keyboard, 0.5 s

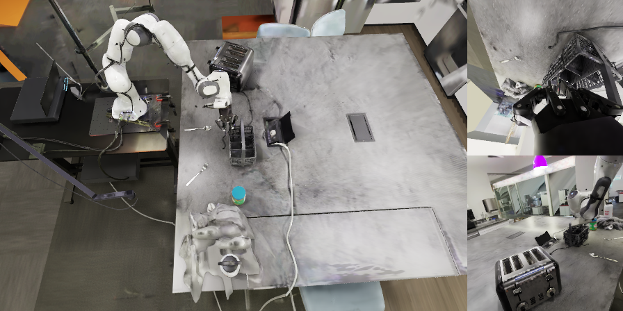R -30 1276 801, 12 81 -58, 89 18 43, 30. Camera 1447, 0 89 45, 100 0 0

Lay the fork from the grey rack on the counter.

> x30
